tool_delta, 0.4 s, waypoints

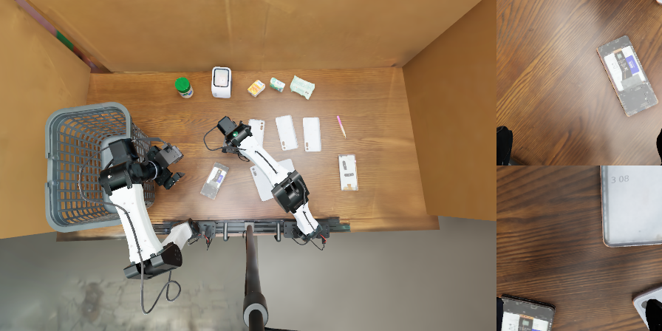R -44 930 205, -5 100 2, 98 6 -21, 94. L -274 766 116, 33 90 30, 64 2 -77, 95. Camera 1019, 0 99 15, 100 0 0

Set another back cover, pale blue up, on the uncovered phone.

R572536516494497487501 L500500500500500500501
